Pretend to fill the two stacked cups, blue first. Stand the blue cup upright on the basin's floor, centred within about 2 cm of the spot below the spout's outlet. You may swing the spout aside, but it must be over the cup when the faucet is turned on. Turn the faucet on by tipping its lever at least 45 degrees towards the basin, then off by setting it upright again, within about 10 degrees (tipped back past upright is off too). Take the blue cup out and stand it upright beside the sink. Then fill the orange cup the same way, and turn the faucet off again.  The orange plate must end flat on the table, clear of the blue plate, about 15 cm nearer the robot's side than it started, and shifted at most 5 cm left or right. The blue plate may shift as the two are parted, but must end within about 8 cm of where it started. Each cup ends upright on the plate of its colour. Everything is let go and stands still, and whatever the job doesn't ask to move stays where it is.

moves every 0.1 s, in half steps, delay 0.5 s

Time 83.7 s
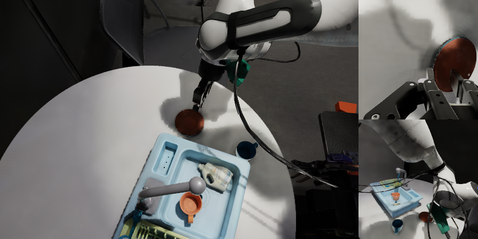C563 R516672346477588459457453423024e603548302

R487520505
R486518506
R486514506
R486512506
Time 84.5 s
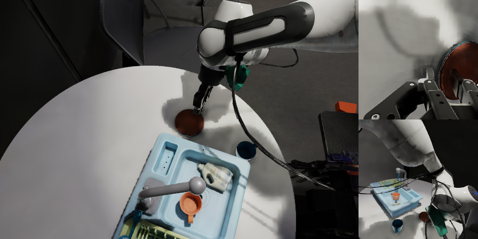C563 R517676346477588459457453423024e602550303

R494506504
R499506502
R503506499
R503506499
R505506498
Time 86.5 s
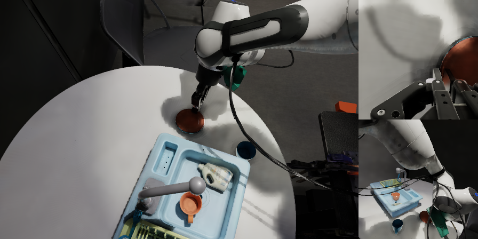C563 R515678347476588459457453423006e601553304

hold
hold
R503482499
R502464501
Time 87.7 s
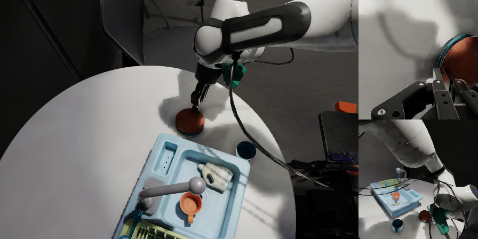C563 R515675346478588458457453423005e602552303

R510480498
R508482497
R504486495
R502494496
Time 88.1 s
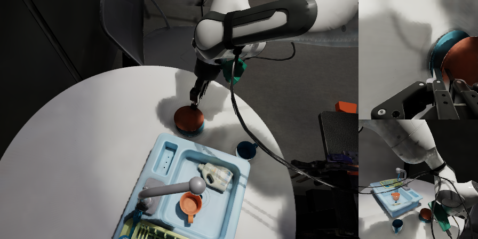C563 R514671347478588458457453423005e602550303

hold
R500504500
R499506502
R496504503
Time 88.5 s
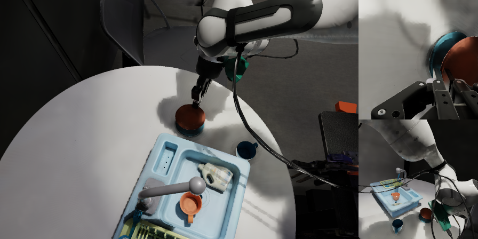C563 R515669347478588459456453423005e603548302

R496504505
R496502505
R496502505
R494502504
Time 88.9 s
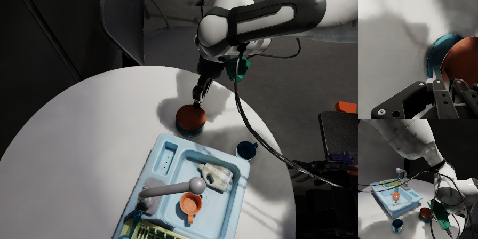C563 R516668346478588459456453423005e603547302

R494502504
R513502502
R530502502
R559502498
R585500495
R589494490
R596488487
R599484484
R600484482
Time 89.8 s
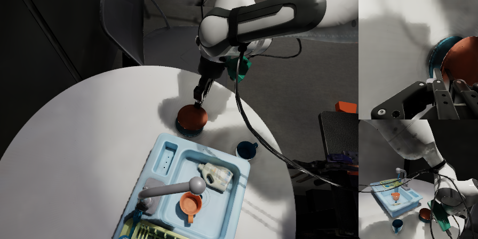C563 R518669347479589459456454423005e604546302

R600488482
R594490481
R582492482
R558492486
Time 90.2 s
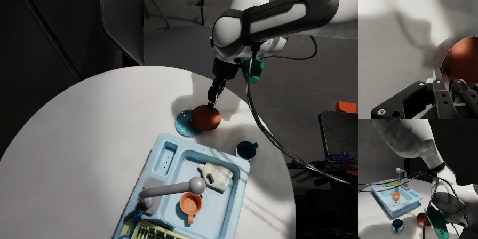C563 R529671347480589459456454423005e607542301

R540502486
R527508491
R521514493
R516512495
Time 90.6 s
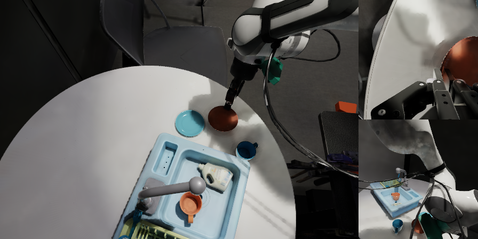C563 R543671346480589459456454423005e612535301

R511514496
R505514498
R500516500
R497520501
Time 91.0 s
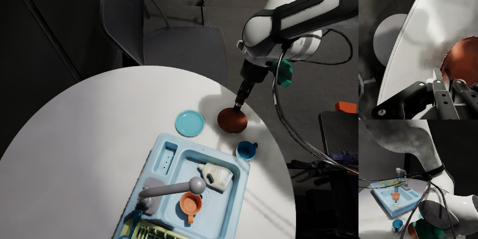C563 R550672345479589459456454423005e614533301

R497524501
R496520500
R495516502
R493510501
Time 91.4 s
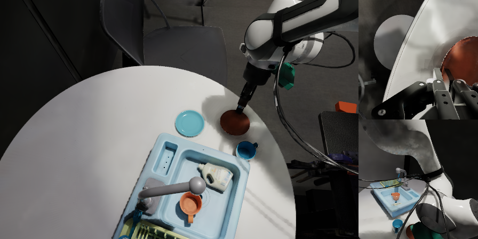C563 R552674344479589459456454423005e614533301

R492506503
R490504502
R490504502
R493504501
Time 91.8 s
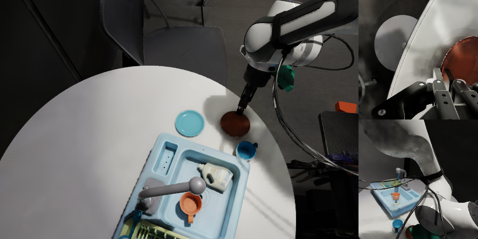C563 R553676344480589459456454423005e613534301

R496502503
hold
hold
hold
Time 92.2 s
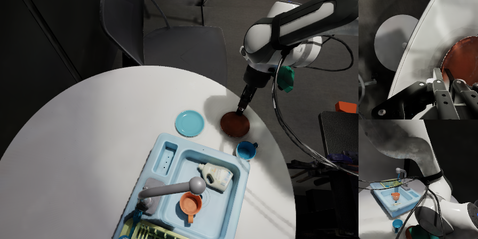C563 R552677344479589459456454423005e613534301

hold
hold
hold
hold
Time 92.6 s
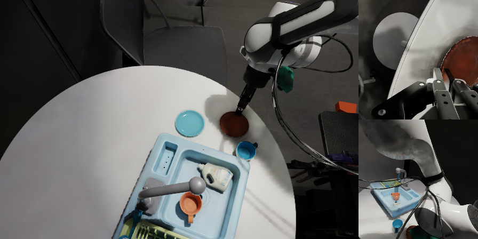C563 R552677344477588459457453423005e614534302

R498500499500500500514
R500500500500500500506
R500500500
hold
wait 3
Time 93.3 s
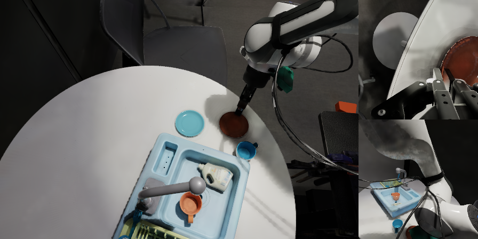C563 R552677344477588459457453423010e614534302

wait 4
R504480506502498501500
R508460515502496501500
R506428510510484503507
R506398501513470504507
R495398469518462504512
R486410437518460504507
R489436423516464503505
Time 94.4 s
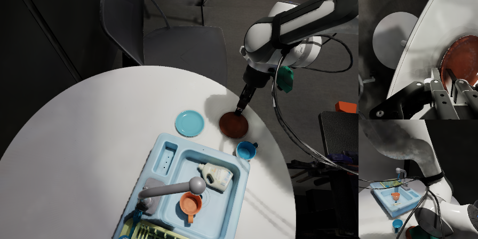C563 R551677345477588459457453423010e614534302

R489454414516466503507
R487466413518466504507
R487470418517466506507
R484468414518466509509
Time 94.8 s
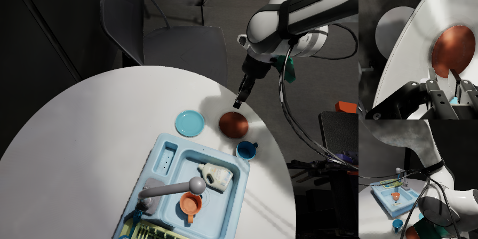C563 R548667346478590463468457415022e617529299

R481466415518466509508
R482466418518466509506
R481464415517466511507
R480466414516466512507
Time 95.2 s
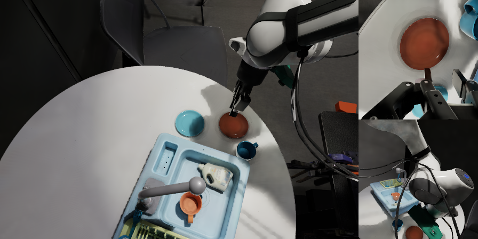C563 R542660335480592466485463408032e619524292

R481468415516466512506
R481470415516466512508
R481470415515466514508
R481470415514466513507
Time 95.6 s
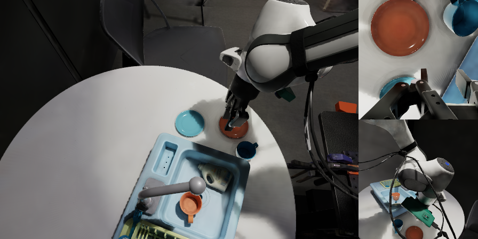C563 R535657323480593469502469405041e620521286

R480472414513468515508
R478474413512468517508
R476474413512468517506
R477476411509468518508
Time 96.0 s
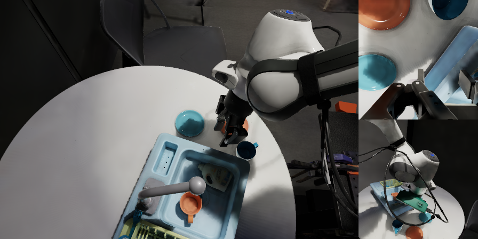C563 R529653311478593472519476405052e621518281

R475474410506468519508
R475476410506468519506
R487480436506478514500
R487494445505478513500
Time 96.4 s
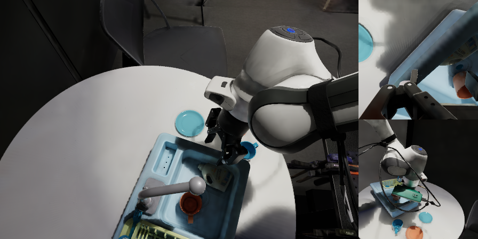C563 R523651298475593473536484408064e622517278

R488504452505478513500
R486512455505478513500
R484518459503480513500
R490516471502484510500
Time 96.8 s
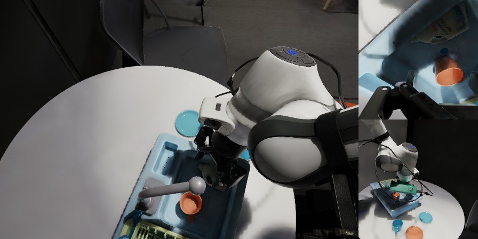C563 R517648285471591472551490415072e622517275

R489518481503488508505
R488518492501490507505
R487518496501492507500
R487518496499492506500
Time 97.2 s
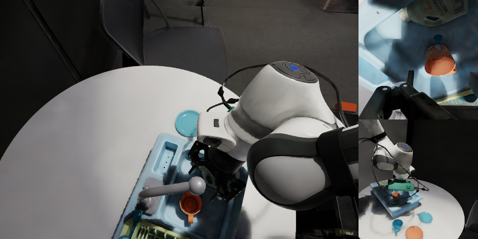C563 R514648277468590470561495421072e621517274

R487518496500492504500
R487518496500494504500
R485516495500494504500
R488512497500496504500
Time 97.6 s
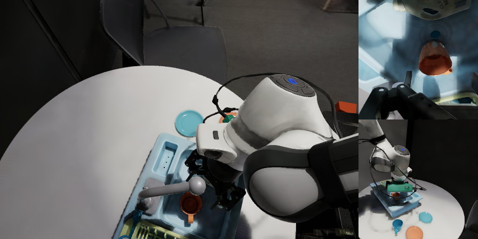C563 R513651273466589468565498424077e619518274

R489506499
R493502501
R493498501
R495498502
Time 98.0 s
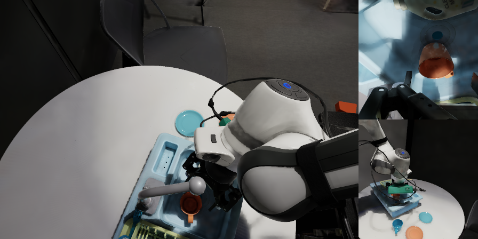C563 R512654272466588467568499427077e617520275

R496498500
hold
hold
hold
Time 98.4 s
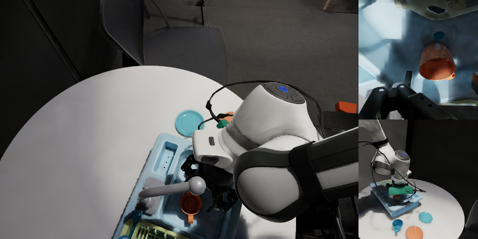C563 R511655272466588467569500427077e616521275

hold
hold
R494514495
R489526490
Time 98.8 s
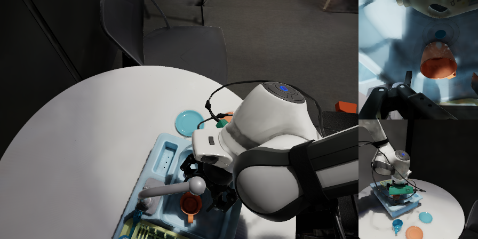C563 R510655272465588467569500428077e616521276

R486534488
R486536488
R487532491
R487526491
R487520494
R488518492
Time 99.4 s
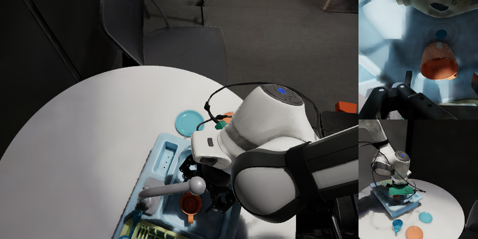C563 R510656271465587467569500428077e615522276

R490516493
R490516493
R494512495
R495506497
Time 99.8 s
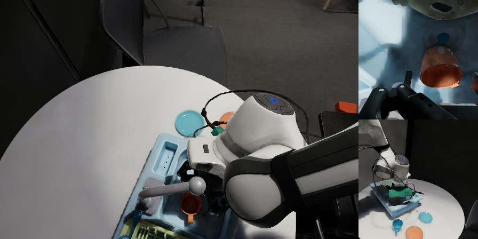C563 R508661270465588467569500428077e611525277

R496502498
hold
hold
hold
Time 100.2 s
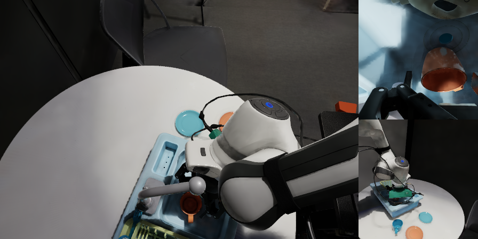C563 R507663269465587466569500428077e609527277

hold
hold
R501502498500498500460
R501502498500498500460
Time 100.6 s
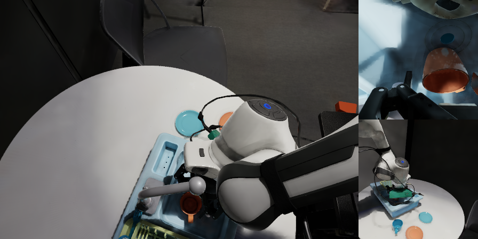C563 R506664269465587466569500427077e609528277

R501500498500500500460
R502500501500500500460
R502500501500500500460
R502500501500500500460
R502500501500500500460
hold
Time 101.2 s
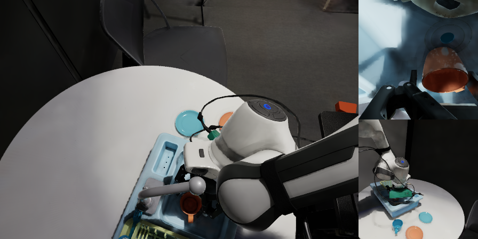C563 R506664269465587466569500428062e609528277

hold
hold
hold
R509482509
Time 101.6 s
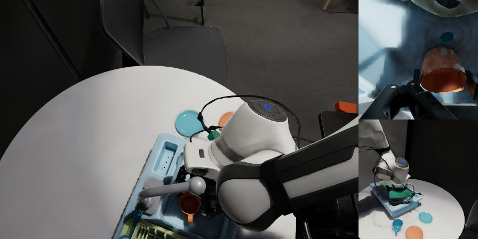C563 R506664268465587466569500428058e609527277

R517464515
R532426529
R549390537
R569372554
R586368569
R592402581498500495490
R592438585499500493490
R586470584499500493490
R568490558499498493490
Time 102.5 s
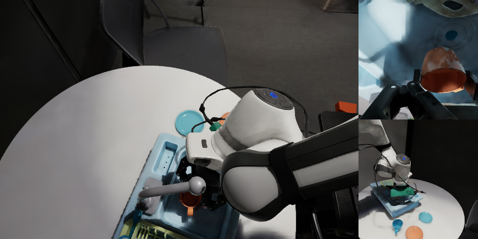C563 R507657273463587467569502428058e613524277

R561498557499496493490
R560498559498494495490
R561496570498494495490
R552494557500496496490
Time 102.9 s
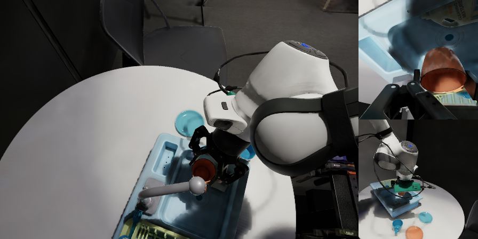C563 R515643286462586467568503427058e625515276

R556500559
R558506559
R564512565497494496490
R555510551497494496490
